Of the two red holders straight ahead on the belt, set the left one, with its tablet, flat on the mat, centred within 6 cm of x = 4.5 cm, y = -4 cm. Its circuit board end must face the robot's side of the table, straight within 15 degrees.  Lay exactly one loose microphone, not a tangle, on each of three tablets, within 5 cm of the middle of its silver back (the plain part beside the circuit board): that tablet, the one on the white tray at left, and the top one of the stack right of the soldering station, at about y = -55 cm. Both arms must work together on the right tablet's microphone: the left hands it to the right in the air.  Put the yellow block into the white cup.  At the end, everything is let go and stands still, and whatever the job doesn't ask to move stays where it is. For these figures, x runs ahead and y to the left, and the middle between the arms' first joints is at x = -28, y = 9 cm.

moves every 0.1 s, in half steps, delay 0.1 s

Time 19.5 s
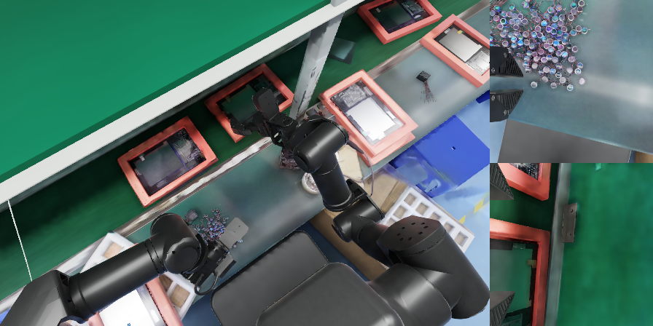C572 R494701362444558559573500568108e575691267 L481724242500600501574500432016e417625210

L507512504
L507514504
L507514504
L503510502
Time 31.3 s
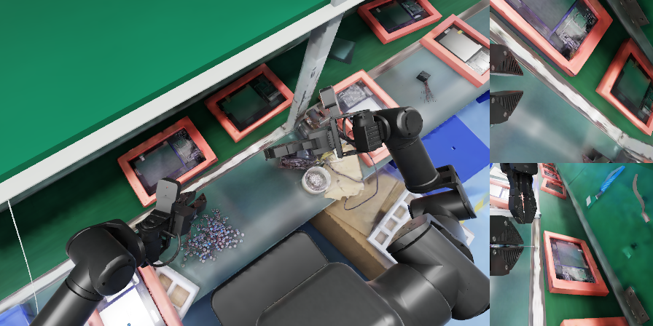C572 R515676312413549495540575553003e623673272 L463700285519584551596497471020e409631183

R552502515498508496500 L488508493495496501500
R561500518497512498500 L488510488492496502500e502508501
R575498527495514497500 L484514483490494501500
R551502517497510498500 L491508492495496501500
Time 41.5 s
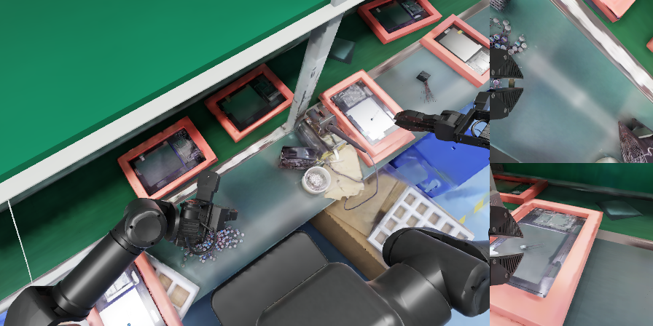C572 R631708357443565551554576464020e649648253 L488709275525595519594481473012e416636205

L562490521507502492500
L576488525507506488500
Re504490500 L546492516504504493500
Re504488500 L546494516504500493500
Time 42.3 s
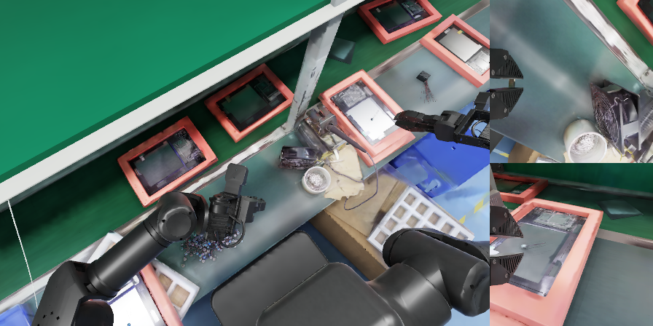C572 R631708357443565551554576464020e650647253 L510707283535590526591474469012e423643214

L558494524505498491500e529534522
L577494523506500490500
L545494518504500493500
L546496516504500493500
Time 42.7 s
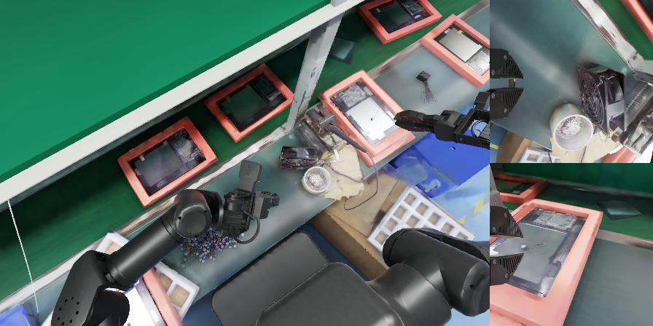C572 R631708357443565551554576464020e650647253 L521706287539587529590470468012e428648219

L560494525505500491500
L578494522506502490500
L547496515504500493500
L547500515504500493500
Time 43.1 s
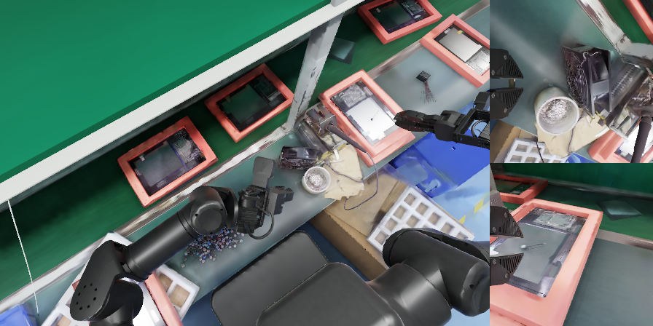C572 R631708357443565551554576464020e650647253 L531705291543584532588467467012e433651223

L559502526505500491500
L576502525503502490500
L545502515e533522515
L542506519502500497500e536522515
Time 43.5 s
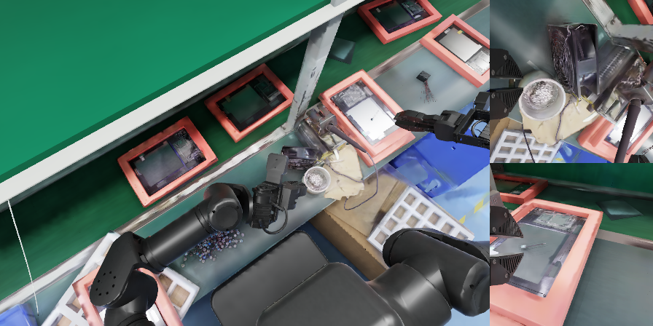C572 R631708357443565551554576464020e650647253 L542706296548581535587464465012e440654227

L547512526
L556510523502500497500
L541510520502500497500
L526506511
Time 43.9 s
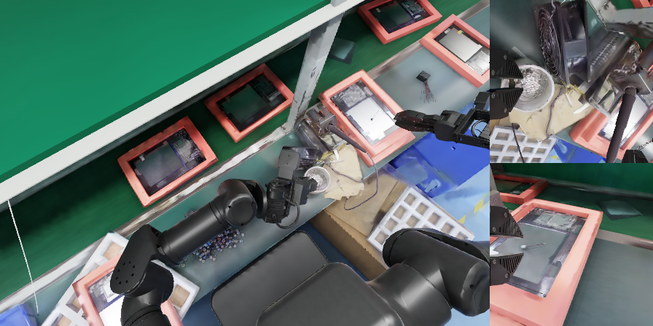C572 R631708357443565551554576464020e650647253 L551708300549579536586463465012e447657231

L520508510
L521508512
L522508511
L515506509
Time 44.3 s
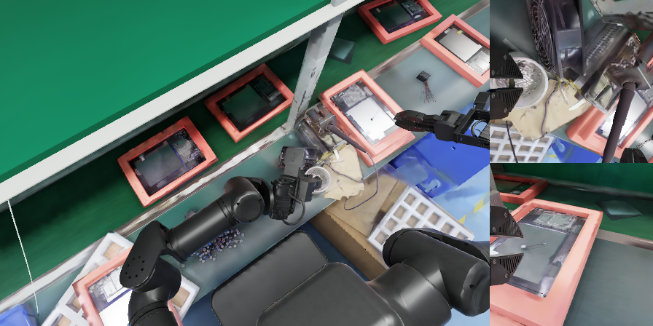C572 R631708357443565551554576464020e650647253 L555709303549579536586463465012e451658233

L515506507
L514504508
L516504508
L514504508
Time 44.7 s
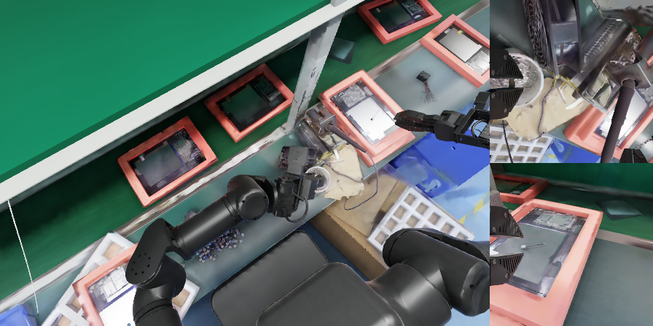C572 R631708357443565551554576464020e650647253 L557711304549579536586463465012e453658234

L510502503
L504500500
L503498499
L503498499
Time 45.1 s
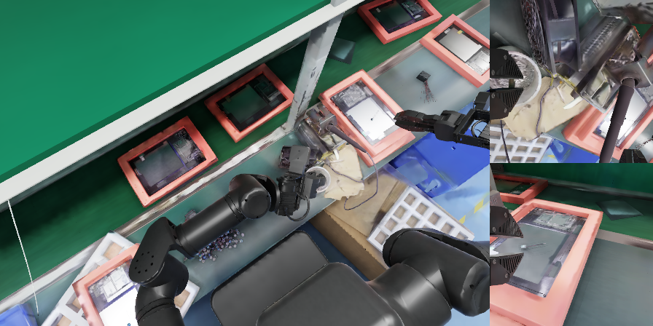C572 R631708357443565551554576464020e650647253 L558711305549579536586463465012e454658235

L503498499
L503498499
hold
L506508501
L508514502
L508518502
L505516503
L505516503
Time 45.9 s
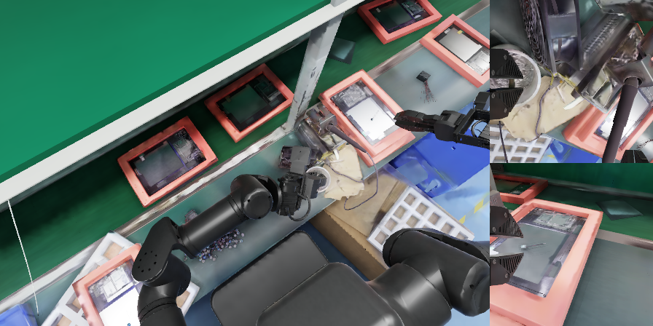C572 R631708357443565551554576464020e650647253 L559714305549579537586463465012e456659235

L504512500
L503512499
L502512501
L500508500500500500514
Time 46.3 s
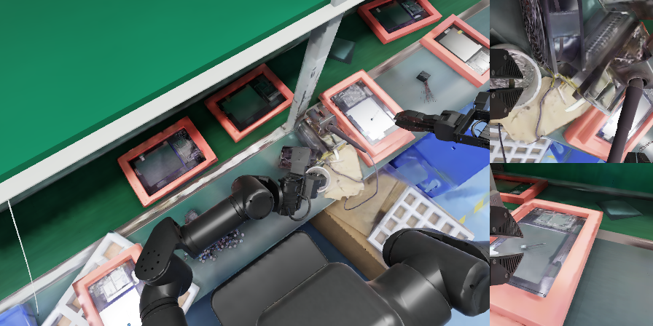C572 R631708357443565551554576464020e650647253 L560716306549579537586463465012e456660235

L500502500500500500508
L500500500500500500505
hold
hold
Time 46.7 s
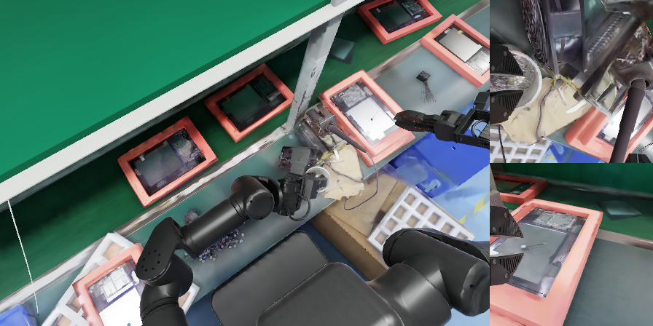C572 R631708357443565551554576464020e650647253 L560717306549579537586463465019e456660234

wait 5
L486478489
L470458480
L451452477500504504500
L444458473500508507500
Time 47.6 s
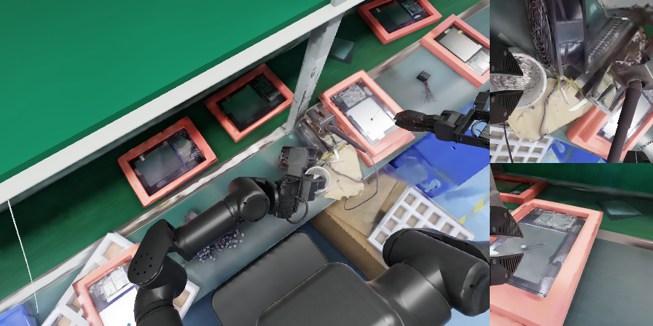C572 R631708357443565551554576464020e650647253 L556712303549579536586463465019e452659233

L438460474501508510500
L458474484500506507500
L455484485501508510500
L443490475499512513500
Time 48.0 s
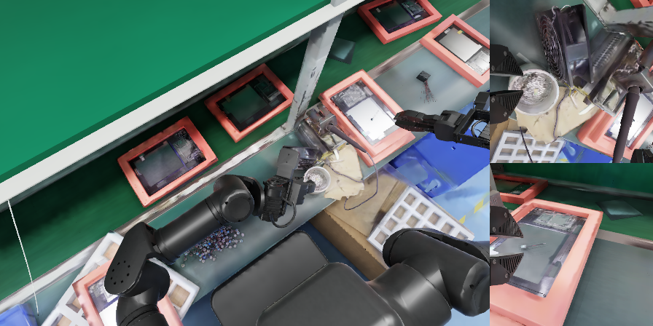C572 R631708357443565551554576464020e650647253 L546706298546582533586468460019e444653231

L428488475500514516500
L453490485500510512500
L453492485500510512519
L439496477499514513519
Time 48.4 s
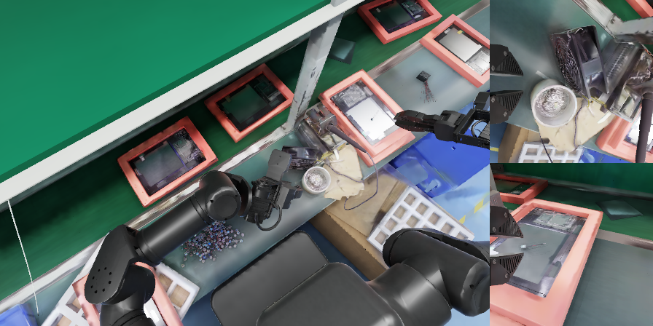C572 R631708357443565551554576464020e650647253 L535705293541587529585475453021e439647230

L425496478499514518515
L449496488500508512506
L450498493498508511500
L436504494499512513500
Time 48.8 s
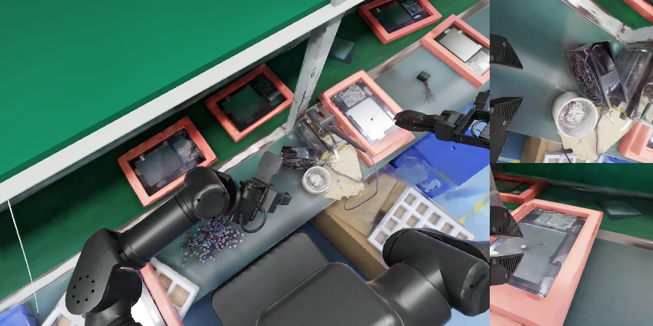C572 R631708357443565551554576464020e650647253 L524704289535590524582482446037e434641229

L420502501500512516500
L446500500498508511500
L448500508498506508500
L437508511497508510500
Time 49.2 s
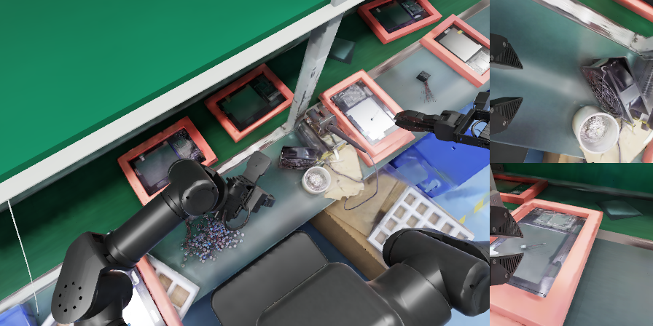C572 R631708357443565551554576464020e650647253 L512705289529593520579488440037e432637227

L423508519497508510500
L450504514499504506500
L450504514498504508500e493464500
L440508515495508509500e495454501
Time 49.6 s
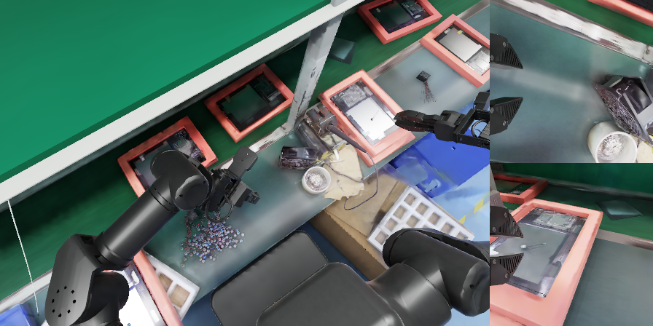C572 R631708357443565551554576464020e650647253 L501707291526595517577491436037e431634227

L423510523497508512500
L448508513498504508500
L449508511496504507500
L435510514495506509500e498458499
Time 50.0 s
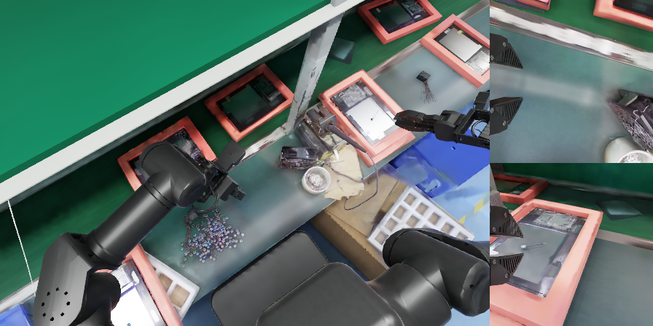C572 R631708357443565551554576464020e650647253 L489709294521597513574493433037e430628227

L425512520495508511500e500454500
L445508513498506511500
L451510512498504508500
L440510518498508508500
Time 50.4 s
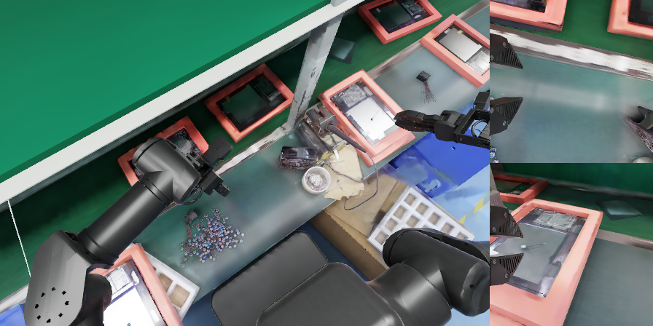C572 R631708357443565551554576464020e650647253 L477711297516598509571495429037e430621228

L425512520495508511500
L451508512498504508500
L452510513498504508500
L440510518496508507500
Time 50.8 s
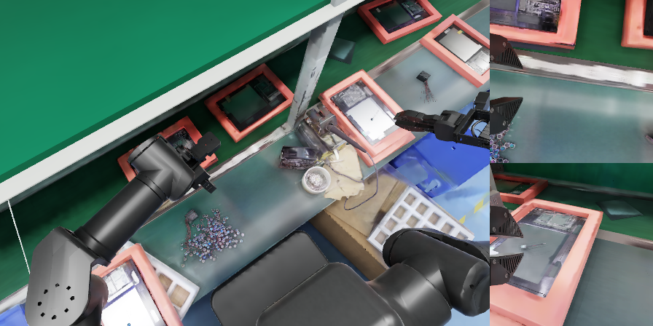C572 R631708357443565551554576464020e650647253 L466713300511599507567497426037e431618228

L425512520495508511500
L448508513498504508500
L452512513496504507500
L447514514496508507500
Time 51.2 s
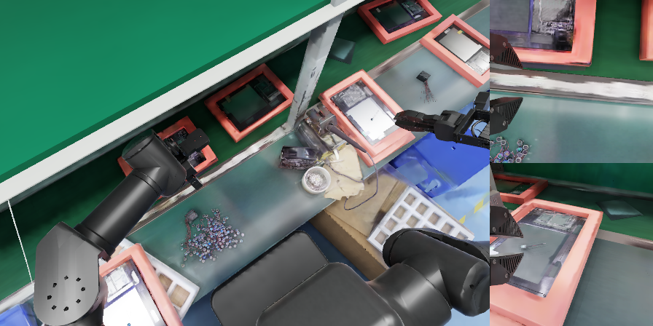C572 R631708357443565551554576464020e650647253 L455715303506600503564499423037e433618230

L442516514498506508500e504520505
L453514511499504506500e501522503
L476512509
L482514506499502502500
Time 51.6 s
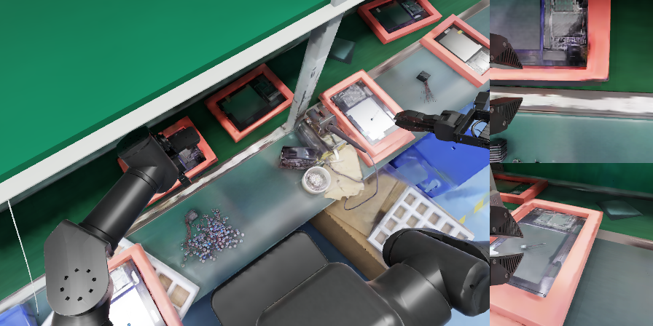C572 R631708357443565551554576464020e650647253 L445718306502600501560500420037e434620231

L488518504
L492518502
L490514501499500502500
L493514500
